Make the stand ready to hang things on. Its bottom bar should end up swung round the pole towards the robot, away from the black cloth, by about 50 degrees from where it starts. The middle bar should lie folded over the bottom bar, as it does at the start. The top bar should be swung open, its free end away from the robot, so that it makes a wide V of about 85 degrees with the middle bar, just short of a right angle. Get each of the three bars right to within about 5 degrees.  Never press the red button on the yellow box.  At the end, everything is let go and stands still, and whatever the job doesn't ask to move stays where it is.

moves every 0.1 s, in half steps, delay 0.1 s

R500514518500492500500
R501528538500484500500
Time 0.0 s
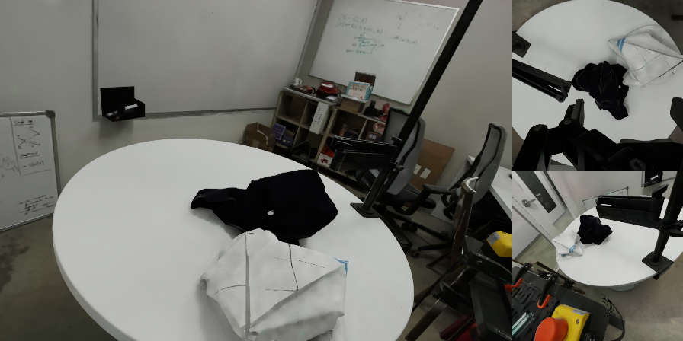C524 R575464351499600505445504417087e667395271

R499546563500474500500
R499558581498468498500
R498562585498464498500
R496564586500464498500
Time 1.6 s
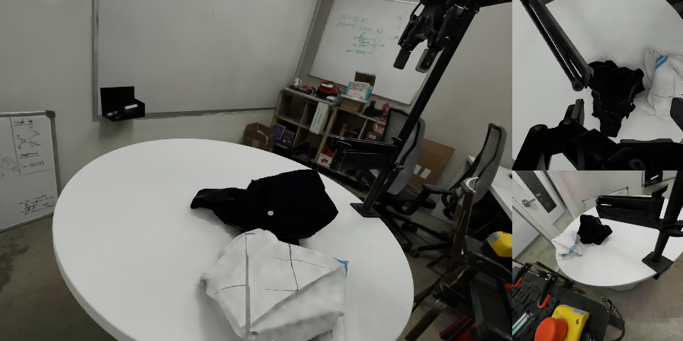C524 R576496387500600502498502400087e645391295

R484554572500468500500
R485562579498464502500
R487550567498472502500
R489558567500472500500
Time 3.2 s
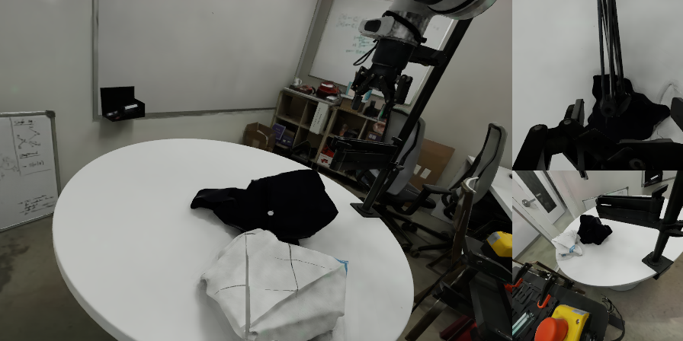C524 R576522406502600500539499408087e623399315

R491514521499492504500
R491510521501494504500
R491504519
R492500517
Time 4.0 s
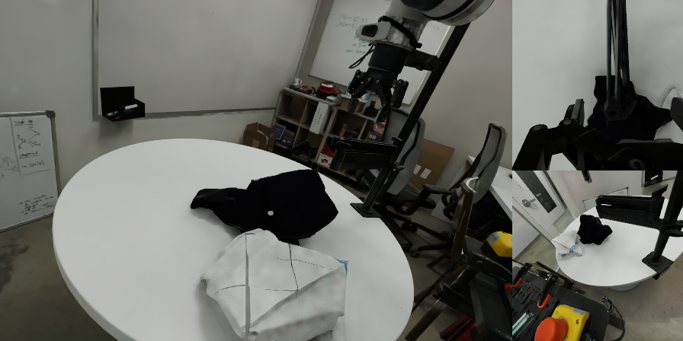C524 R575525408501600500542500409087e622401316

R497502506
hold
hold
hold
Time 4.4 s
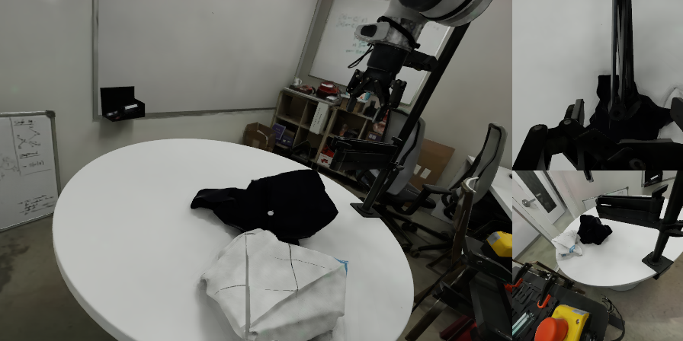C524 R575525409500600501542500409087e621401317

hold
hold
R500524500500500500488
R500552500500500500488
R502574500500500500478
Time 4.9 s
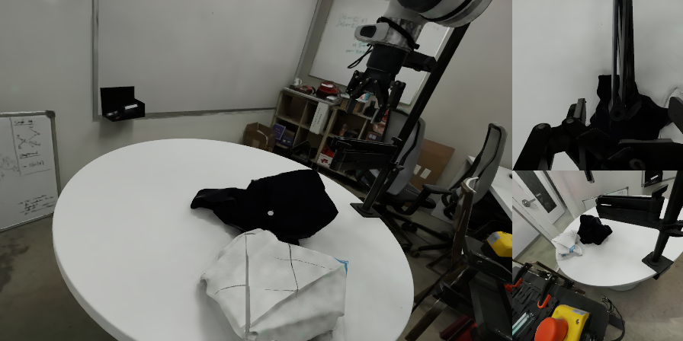C524 R574526409500600501542500409080e621402318

R504590499498500498486
R506578497498500498475
R505562497500500500485
R503536496500500500484
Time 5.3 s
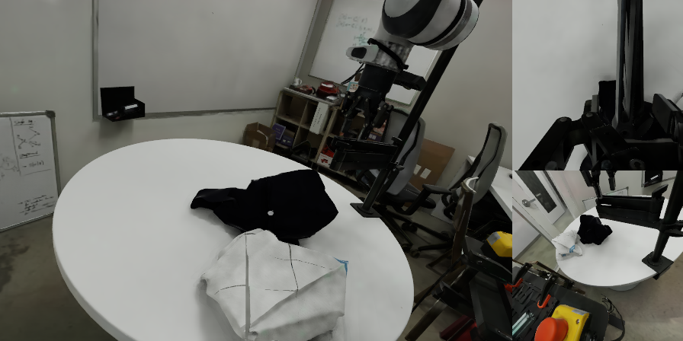C524 R574537410501600500542500409054e616405322

R503518496500500500492
R501504496500500500460
R501498496500500502460
R501498496500500502461
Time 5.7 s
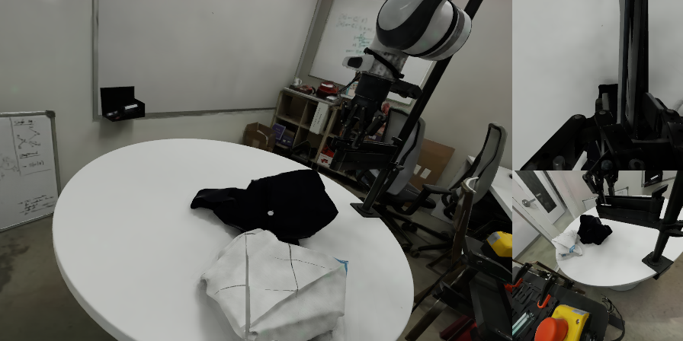C524 R575541410501600500542499409034e615407324

R501498496500500500471
R502496498502500500480
R502496498502500500481
R502496498502500500481
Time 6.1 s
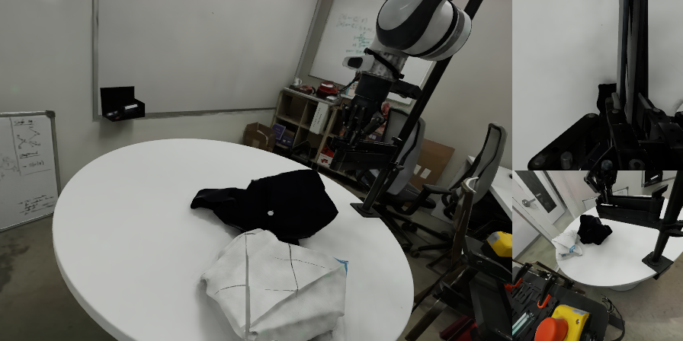C524 R575541409501600500542499409019e615407324

R502496498502500500481
R502496498
R502496498
R502496498
R502496498
R508496487500494500490
R513496478500486500490
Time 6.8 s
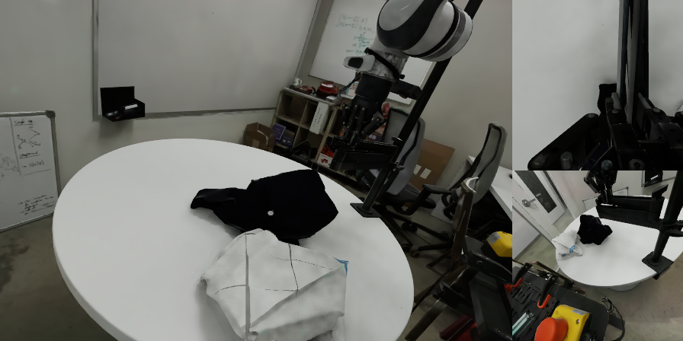C524 R575541409500600501542500409019e615407323

R526496457498474500490
R539496437496464497490
R558496415494454497490
R575496395493446495490
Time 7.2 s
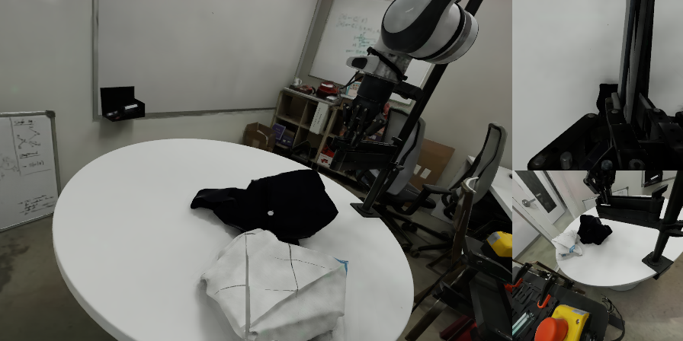C524 R575541409499600504550504413019e617405322

R595496380491438495490
R608496376489434492490
R595496396489448492490
R604496403489448492490
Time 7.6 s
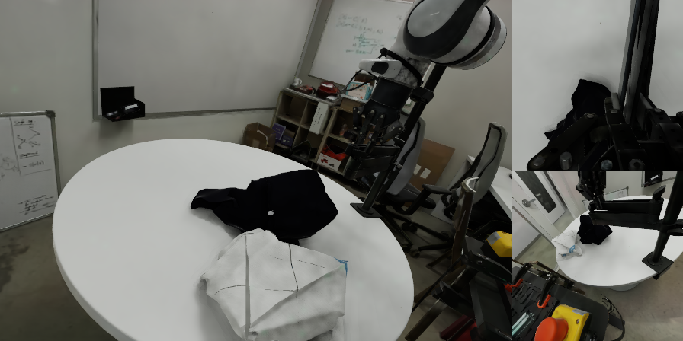C524 R581541400498600505569505428020e622401318

R612496406489448492490
R626496406489442492490
R638496410491438493490
R647496417491436493490
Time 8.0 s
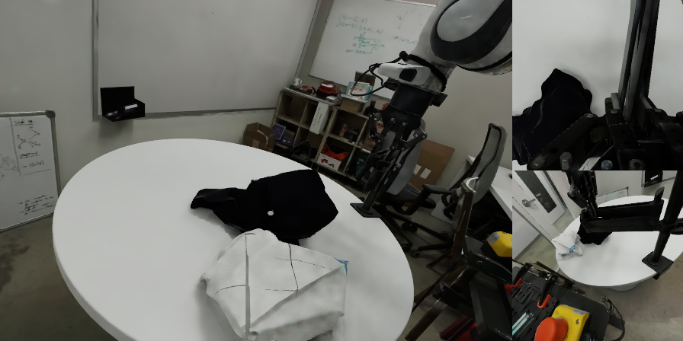C524 R589541392498600505583504445020e628398313

R654496426491436493490
R650496440493442495490
R644496451493446495490
R618496464493462495490
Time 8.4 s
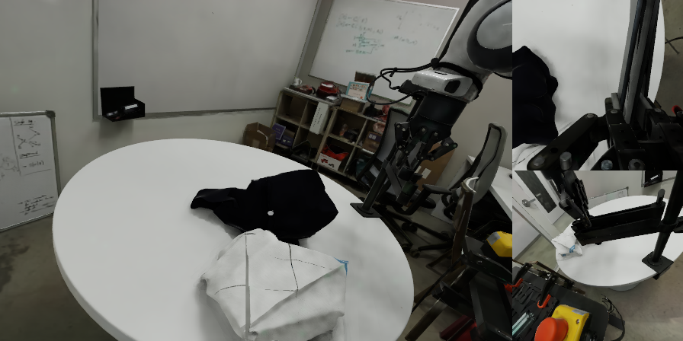C524 R602541385498600504596503471020e635395308

R605496474493472495490
R596496479493476495490
R583496483493484495490
R575496486493488495490
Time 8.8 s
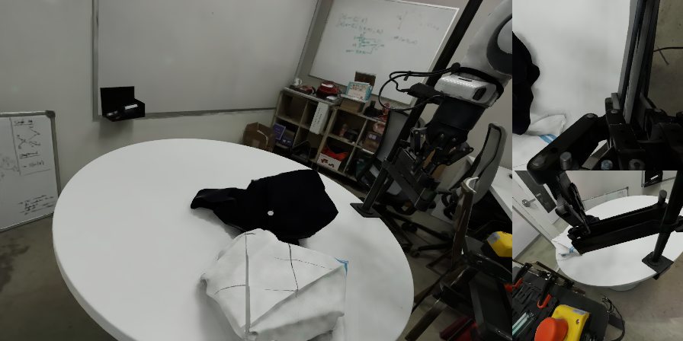C524 R609541382498600504599502484020e639394306

R554496489492500497490
R542496492492506497490
R533496493492510497490
R527496494492514497490
R521496495492516497490
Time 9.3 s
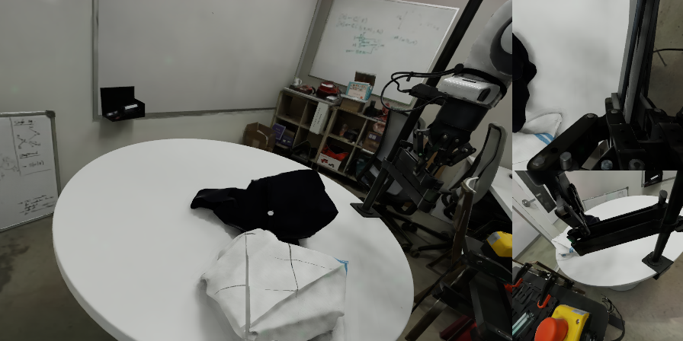C524 R609541382499600503599502485020e639393305

R517496496492518497490
R510496497492518497490
R504496499492518497490
R502496498492514497490
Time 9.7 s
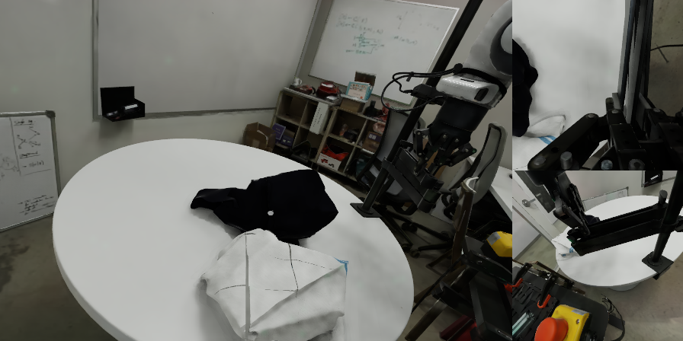C524 R609541382499600504598502480019e639393305

R502496498492512497490
R502496498492510497490
R502496498492510497490
R502496498492508497490
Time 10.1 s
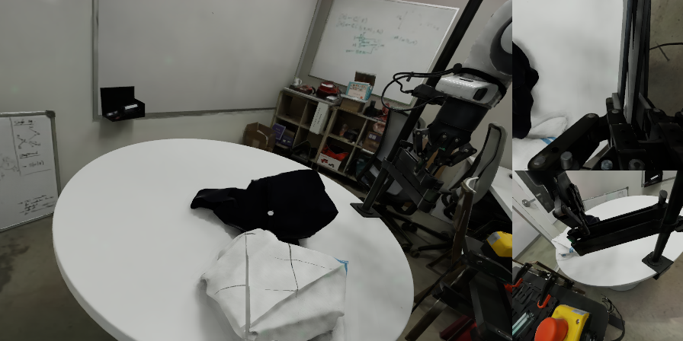C524 R609541382499600504597502478019e639393305

R502496498492508497490
R502496498492508497490
R502496498494506497490
R502496498496504497490
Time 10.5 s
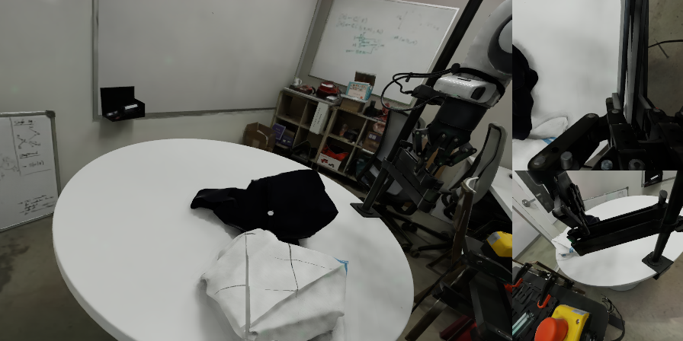C524 R609541382499600502597501475019e639394306

R502496498
R502496498
R502496498
R502496500
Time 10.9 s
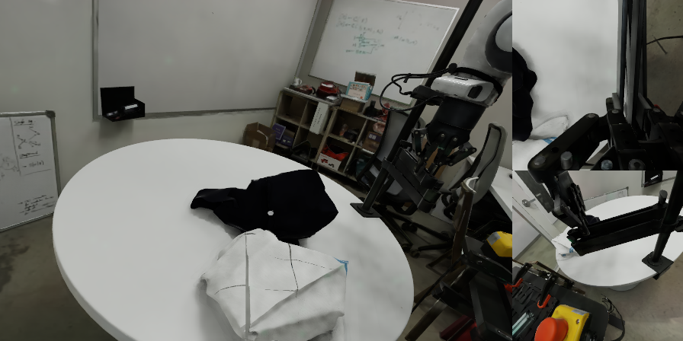C524 R610541382500600501596500473019e639394306

R502496500
R492496503500506500490
R481496505500512500490
R462496513500526500490
R443498520502536500490
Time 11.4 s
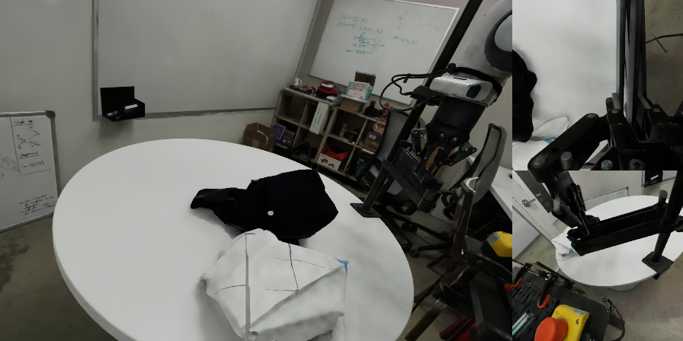C524 R610541382501600500595499470019e638394306

R419498533502544500490
R403498545504554503490
R397498556504560503490
R396498564503562505490
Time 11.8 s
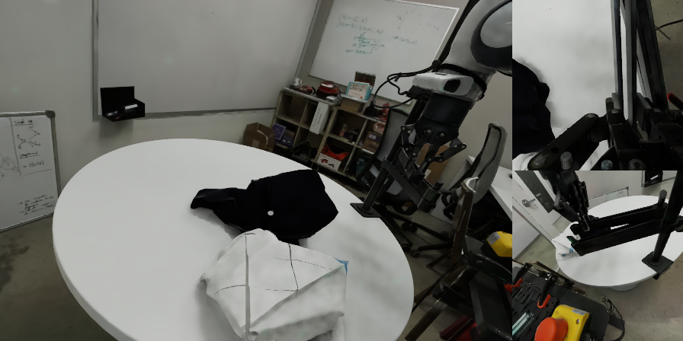C524 R603541384502600499588498453019e635395309

R399498573503564505490
R402498581503564505490
R409498588504566503490
R414498595506566503490
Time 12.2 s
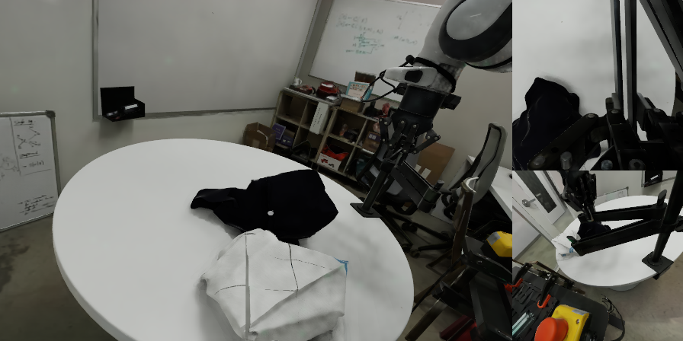C524 R593541390502600498572497430019e629398313

R421498602506566503490
R427498607505566505490
R436498614505566505490
R443498617506566503490
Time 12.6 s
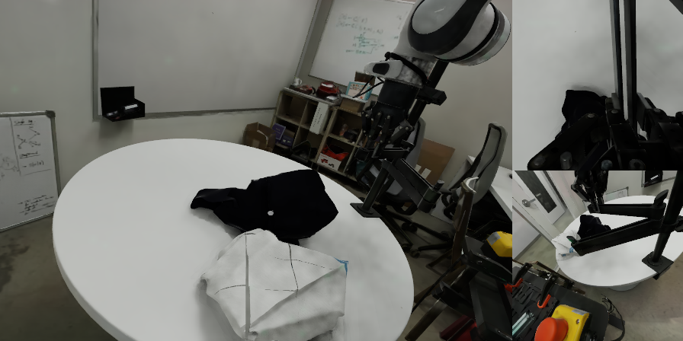C524 R584541399502600498549497413019e622402319

R453498623506566503490
R460500626508566503490
R471500623508562503490
R480500616508558501490
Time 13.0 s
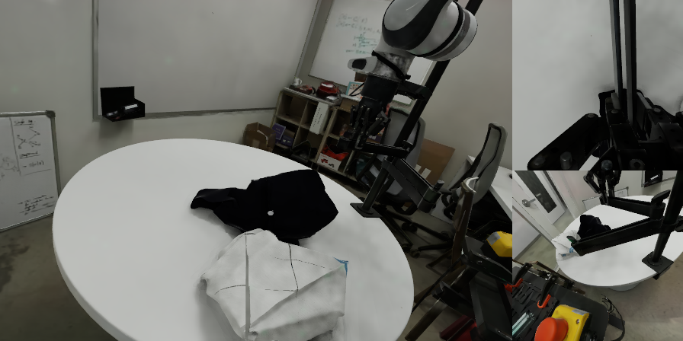C524 R579541411502600497522497402019e616407325

R487500605508550501490
R493500596508542501490
R496500584506536501490
R499500577506530501490
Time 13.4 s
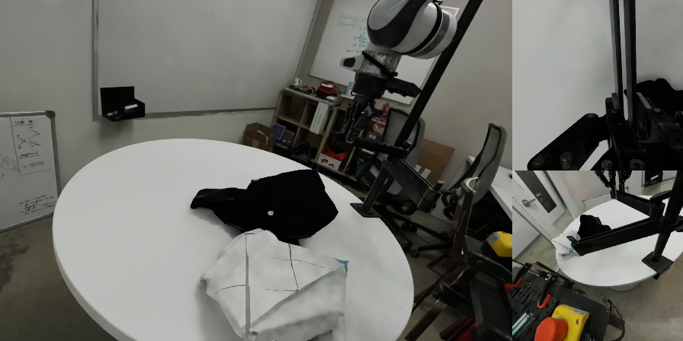C524 R577541419502600497502497400019e613411329

R500500571508526503490
R503500565508522503490
R503500563508522503490
R506500561508522503490
